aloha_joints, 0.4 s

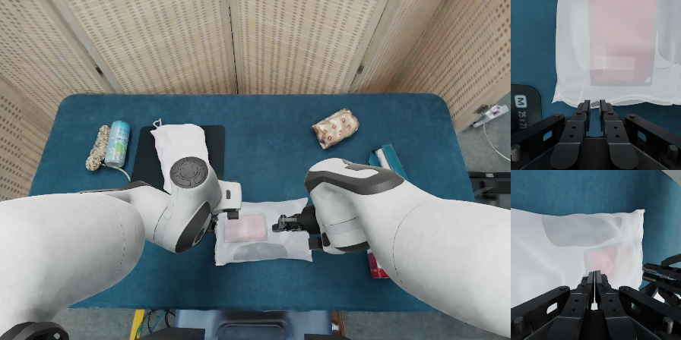R joints 8 9 5 -151 77 137 75, 366 -57 61, -5 68 -73, -4 73 68, 1. L joints -5 8 -11 -153 5 161 19, 396 127 44, 0 0 -100, -100 -9 0, 11. Camera 199 -6 854, 39 2 -92, 4 -100 -1
[-0.095, 0.143, -0.192, -2.675, 0.094, 2.817, 0.326, 0.13, 0.135, 0.157, 0.082, -2.637, 1.341, 2.386, 1.303, 0.02]

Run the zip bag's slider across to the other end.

[-0.077, 0.254, -0.162, -2.529, 0.124, 2.778, 0.356, 0.00, 0.135, 0.157, 0.082, -2.637, 1.341, 2.386, 1.303, 0.00]
